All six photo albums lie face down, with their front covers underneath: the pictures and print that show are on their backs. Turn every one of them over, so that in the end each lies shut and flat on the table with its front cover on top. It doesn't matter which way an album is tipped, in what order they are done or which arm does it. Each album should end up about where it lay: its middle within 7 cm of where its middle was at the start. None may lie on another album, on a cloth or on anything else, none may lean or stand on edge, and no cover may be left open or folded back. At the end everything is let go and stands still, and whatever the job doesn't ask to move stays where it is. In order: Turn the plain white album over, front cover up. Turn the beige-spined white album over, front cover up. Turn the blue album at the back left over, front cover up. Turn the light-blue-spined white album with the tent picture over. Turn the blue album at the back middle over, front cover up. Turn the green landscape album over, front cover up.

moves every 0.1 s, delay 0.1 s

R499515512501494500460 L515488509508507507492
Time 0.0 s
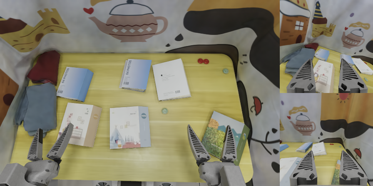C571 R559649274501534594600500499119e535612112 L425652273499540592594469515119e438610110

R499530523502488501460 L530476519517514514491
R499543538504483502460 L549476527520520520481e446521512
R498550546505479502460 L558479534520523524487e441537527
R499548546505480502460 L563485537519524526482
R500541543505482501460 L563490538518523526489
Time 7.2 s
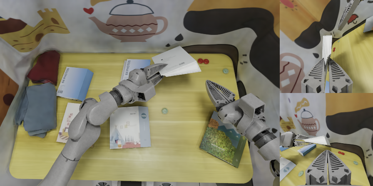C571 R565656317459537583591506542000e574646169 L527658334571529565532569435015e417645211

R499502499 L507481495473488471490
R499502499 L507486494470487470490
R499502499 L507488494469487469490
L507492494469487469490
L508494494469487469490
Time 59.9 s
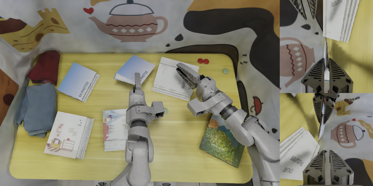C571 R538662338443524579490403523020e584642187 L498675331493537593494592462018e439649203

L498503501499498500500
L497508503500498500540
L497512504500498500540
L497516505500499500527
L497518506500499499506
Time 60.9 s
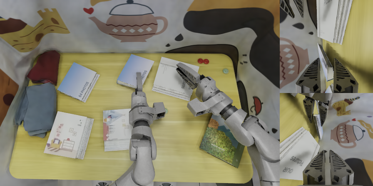C571 R538662338443524579490403523020e584642187 L499683330491539592496592461058e443649202

L500498460
L500499456
L500499455
L499502472
L497504489
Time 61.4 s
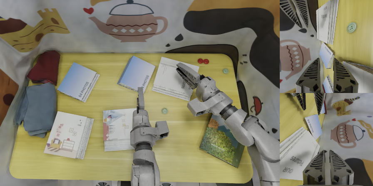C571 R538662338443524579490403523020e584642187 L500681311492539592496592461058e441652190

L496502498
L497501499
L497501499
L497501499
L498501500
hold
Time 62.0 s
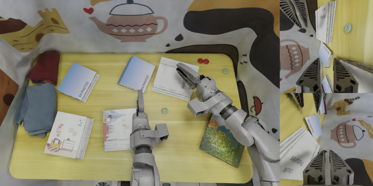C571 R538662338443524579490403523020e584642186 L500681310491539592496592460058e440652188

hold
R507503485500502500500 L511493492501507498500
R513505470500505500500 L524487483502513496500
R519514451500509500500 L539483472503520494506
R522519439500511500500 L546483467504524492506
R523522433499511501500 L547484465503526490508
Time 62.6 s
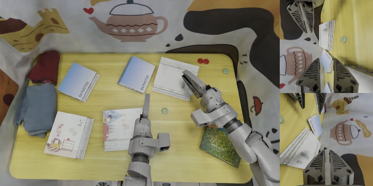C571 R545661326451522584492402521020e583641170 L510676302512537592496593464061e430652185

R523522432499511501500 L547487464502526491505
R524521433499511500500 L547487463501526491507
R525520433499512500500 L549489462500527490505
R527518433499512501500 L547488466500527490506
R528517434499512501500 L546489466499527491500e472487519
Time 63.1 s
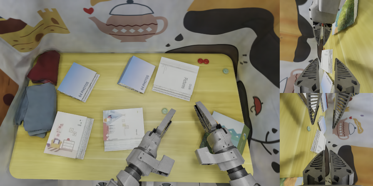C571 R557667295467520592497402520020e573631135 L534670283558530576498594465070e408648187

R528517434499512500500 L546491466498526491500e481488523
R528516434500512500500 L548493463496527490500
R528516434500512500500 L541497469496524492500
R529517434499512500500 L536496476497521494500
R527517434499512500500 L529499481497517495500
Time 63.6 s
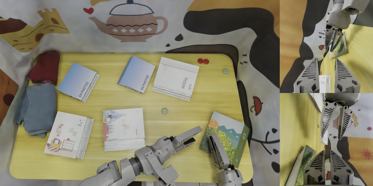C571 R570672265486517598501401517020e558615114 L556668265588523542496591458073e400643199

R527517434499512499500 L523499485498513496500
R525516439499511499500 L512499492499507498500
R522514445499510500500 L506496497
R516511458499508500500 L503497498
R511509468499506500500 L502499498
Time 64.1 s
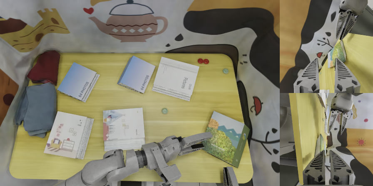C571 R583677237504516599504401516020e548603106 L562668261594520528494590457073e402641208

R505506482 L502499498
R501504492 L502498497
R499502497 L501499498
R499502498
R499502498
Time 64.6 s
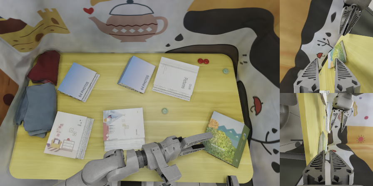C571 R585678232508516598504401516020e545601105 L563668260594520527494590456073e403641208

R499502498
R499502498
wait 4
R499506510
R499513519
R500512525
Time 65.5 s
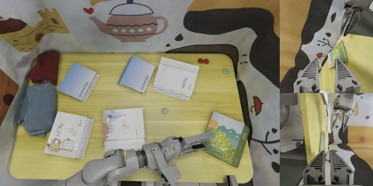C571 R585681233508517598504402517020e545602106 L563668260594520527493590456073e403641208

R502509525
R504506521
R505503517
R506500514
R507499512
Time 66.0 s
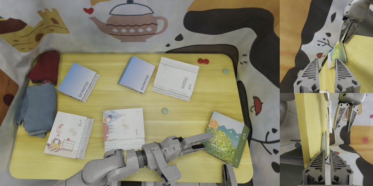C571 R585685242508517598504402517020e547609109 L563668260594520527493590456073e403641208

R507495510
R505492508
R505489508 L501502499
R505488507 L502505498
R506487508 L504508497
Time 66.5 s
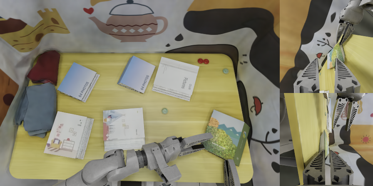C571 R587683246508517598504402517020e548610110 L563669260594520527493590456073e403642208

R506486508 L505510496501500499500
R505485509 L507513494
R505485509 L508517493
R506483509 L510520492
R506483509 L511522491500499499500
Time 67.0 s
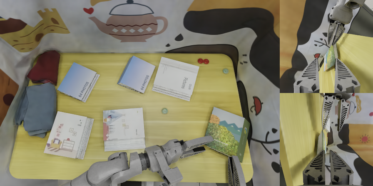C571 R589677249508517598504402517020e550609109 L566676258594519527494590457073e407643208

R506484510 L530513503
R506484511 L549504515
R506484511 L553493524
R506484511 L547492524
R505485511 L536492521501499500494
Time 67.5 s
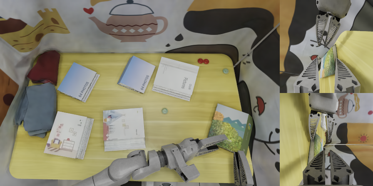C571 R592670254508517598504402517020e552607108 L583680261594519527495590456073e422645213

R505487510 L528492518501500500494
R505488510499499500500 L517492515501500500474
R505489510497499501500 L511490511501500500478
R503491509497500502500 L506493505500500500460
R502493508497500502500 L502497503500499500460
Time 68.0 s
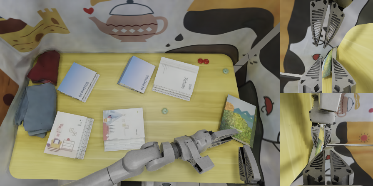C571 R594665258508520598505402519020e554606108 L593677267594519527495590457034e433643219

R502494502 L500499503500499500474
R500494497 L500500503
R497496487 L500500502
R495497479 L500500502
R495499485 L499500502
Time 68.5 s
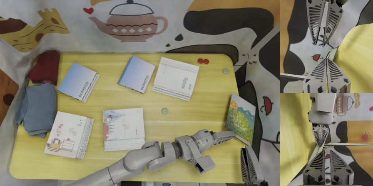C571 R595663256508522597506402521020e555603107 L594677267594519527495590457000e433643220

R496500495
R497500500
R497499501
R497499501
R497499501
R498499501
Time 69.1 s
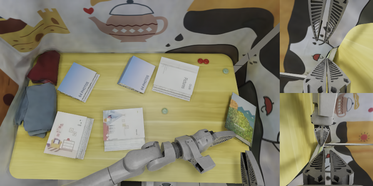C571 R594663253508522597506403522020e553600106 L594677268594519528495590457000e433643219

hold
hold
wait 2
R496504491 L500500500500500500540
R493509482501500499500 L500500500500500500540
R490516472502500499500 L485495496500500500540
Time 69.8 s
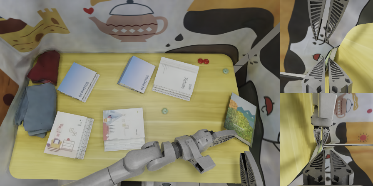C571 R592663252507521598506402521020e552600105 L593677268594519528495590457023e431644219

R489518467 L469491492500500500517
R489520465501500499500 L455491487499500501518
R489520465501501499500 L448491484499501501512
R491517471501501499500 L449491484499501501515
R494512478 L453493483499501502511
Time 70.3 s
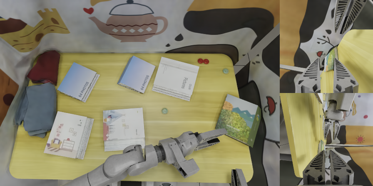C571 R586671237507517598504402517020e547597104 L575670265594518529496590458062e416644213

R497508486 L467495485499501501510
R498506490 L477498488499501501506
R499504495 L489500492
R499503497e495503501 L496501494
R499502498e495503501 L500501496
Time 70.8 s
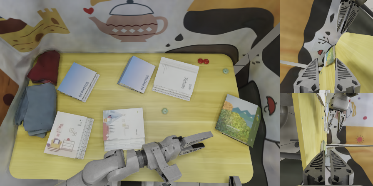C571 R585674232508517598504401517020e545596104 L562668261594520529494590457073e403642207

L501500496
L501500496
L501500496
L501500497
hold
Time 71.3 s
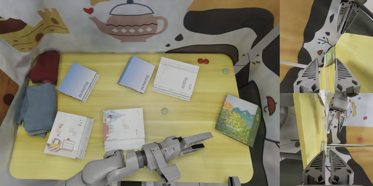C571 R584674231508517598504402517020e544597104 L562668261594520528494590457073e404642208

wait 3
L513501506502500501500
L526501512505499503500
L539502521508498505500
L547502527509497505500
L551503529510497505500
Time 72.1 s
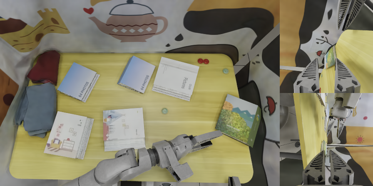C571 R584674231508517598504402517020e544597104 L574670264593522530490592463073e414644212

L552503529510497505500
L547502527509498505500
L543501525508498504500
L533500520506498503500
L525500515505498503500
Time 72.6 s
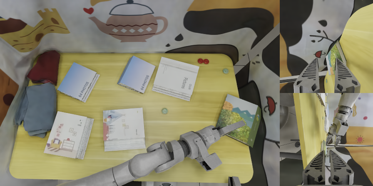C571 R584674231508517598504402517020e544597104 L596674275590526536482595476073e436642222

L512502510503499501500
L504503506
L500506503
L501505501
L501504500
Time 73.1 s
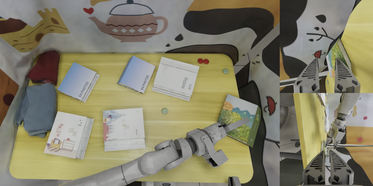C571 R584674231508517598504402517020e544597104 L601676278589526538481596479073e443640224

L501503500
L501503500
L501503500
L500502499
L500502499
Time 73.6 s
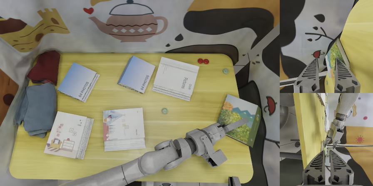C571 R584674231508517598504402517020e544597104 L601678278589526538481596479073e443640224

L500502499
L499503499
L499503499
L499503499
L500503499
L500502499
hold
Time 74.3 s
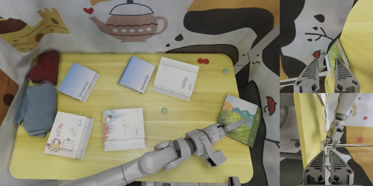C571 R584674231508517598504402517020e544597104 L601678278589526538481596479073e443640224

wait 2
L498501499
L496501498
L493501496
L490501495
L490502495
L490502496
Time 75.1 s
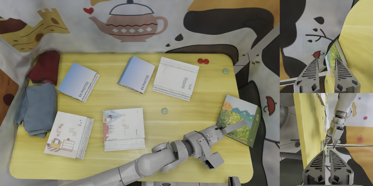C571 R584674231508517598504402517020e544597104 L598678275589525537481596480073e440641223

L492502498
L493502499
L495502501
L497501502
L498500503
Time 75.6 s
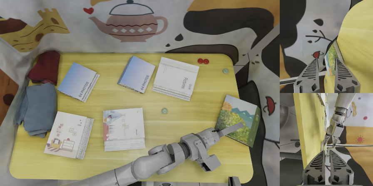C571 R584674231508517598504402517020e544597104 L596679274589526537481596479073e437642221

L499500503
L499500503
L499500503
L499500503
L499500502
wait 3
L501497502
L502494503
L507493507
L512492512
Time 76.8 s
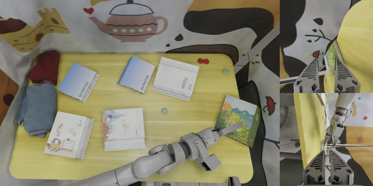C571 R584674231508517598504402517020e544597104 L596678275589527538480596479073e438642222

L514495513
L514496512
L510498506
L506500502
L503501499
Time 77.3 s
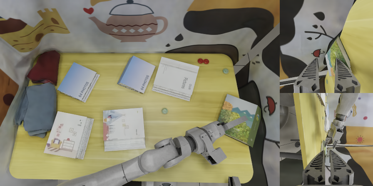C571 R584674231508517598504402517020e544597104 L600678280588527538480596479073e443639225

L502501498
L501501498
L501501497
L501501497
L501502497
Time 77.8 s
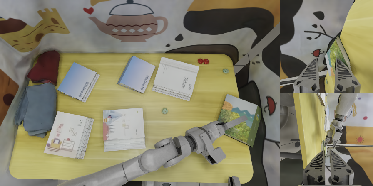C571 R584674231508517598504402517020e544597104 L601679280589526538481596479073e444639225

L501503497
L501503497
L501502496
L501502496
L501502496
L501502496
L501502497
L501502497
L501502496
L501501496
L501501497
L501502497
L501501497
L501501497
L501501497
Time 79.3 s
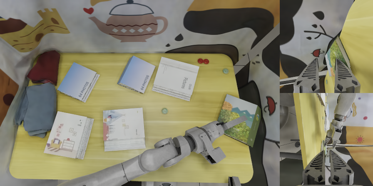C571 R584674231508517598504402517020e544597104 L601679280589526538481596479073e444639225

L498501496
L496501495
L493502493
L491503492
L490504493
L491504495
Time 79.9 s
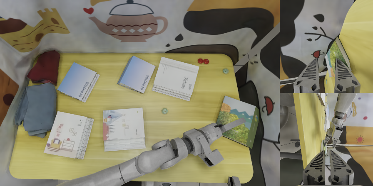C571 R584674231508517598504402517020e544597104 L598679278589525537481596479073e441640224

L492503496
L493503498
L495503500
L497503501
L498503502
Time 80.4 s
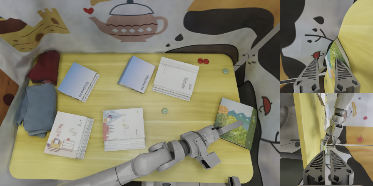C571 R584674231508517598504402517020e544597104 L596679276589525537481596479073e438641223

L498503502
L498502502
L498502502
L498502502
L498502502
L499502502
L499502501
L499502501
L499501502
L499501502
L499501501
L499501501
L499501501
L495501500
L492501498
L487502496
L483502495
L478503493
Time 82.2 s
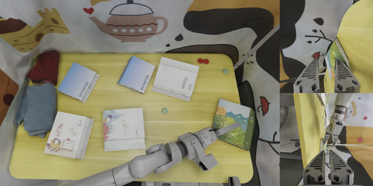C571 R584674231508517598504402517020e544597104 L593679274589525537481596480073e434642221

L476503492
L475503492
L474503493
L474503493
L475503492
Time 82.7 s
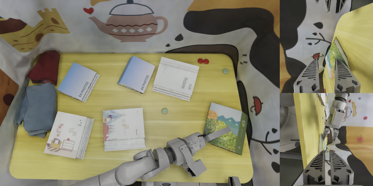C571 R584674231508517598504402517020e544597104 L582679269589525537481596479073e424644216

L475503491
L475503492
L477502493
L479502493
L484502495
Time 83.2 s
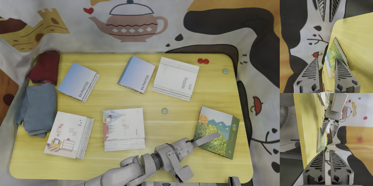C571 R584674231508517598504402517020e544597104 L571680264589526537481596479073e413644211

L487502497
L493497500
L496492501
L497484501
L496478501
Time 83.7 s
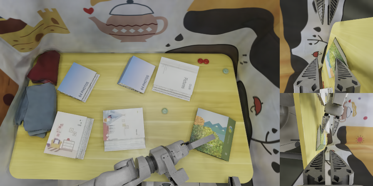C571 R584674231508517598504402517020e544597104 L567679262589527537480596479073e409644209

L498482502
L499490503
L500494503
L500494503
L500494503
L500495503
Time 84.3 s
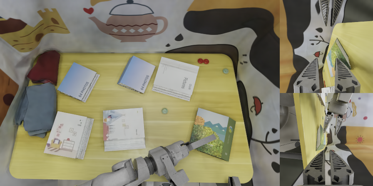C571 R584674231508517598504402517020e544597104 L566675262589527537480596479073e408643209

L500496502
L500497502
L501497501
L500499501
hold
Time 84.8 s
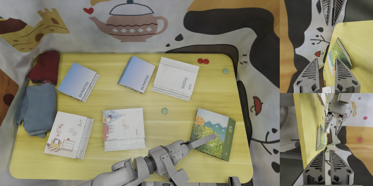C571 R584674231508517598504402517020e544597104 L566674263589526538481596479073e407643209

R495504503500496500500 L491495500496499497500
R489508507499493500500 L482492500491498493500
R484510510498490500500 L475492497488498491500
R482511511497489500500 L473493494487499490500
R486510509497491500500 L478494494489500492500
R489507507498493500500 L483497494492500494500
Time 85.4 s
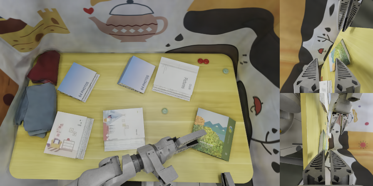C571 R579678235495520598502402520020e550599105 L556669264591520537495592462073e399641205

R494504504499496499500 L492498495496500497500
R497501502 L498501496
L501500497
L501501498
L501501498
L500501498
L500501498
hold
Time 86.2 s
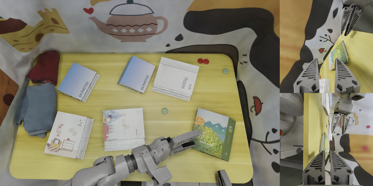C571 R576680236491522597501402522020e553600106 L553668263591518536499590457073e395639203

hold
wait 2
R500507508
R498513517
R497513523
R497511523
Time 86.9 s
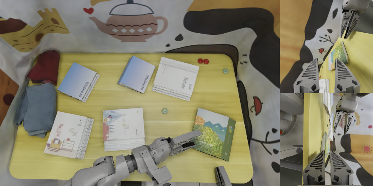C571 R576683240491522597500402522020e554604107 L553668263591519536499590457073e395639203

R499507519
R502504516
R503502513
R503500511
R504497508 L500501499500500500506
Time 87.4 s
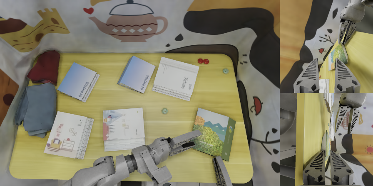C571 R576686248490522597500402522020e555610110 L553668263591519536499590457073e395639203

R504494507 L500501499500500500506
R502491507 L502503499500500500505
R501489507 L503505498
R502488507 L505508496
R502488508 L507510494
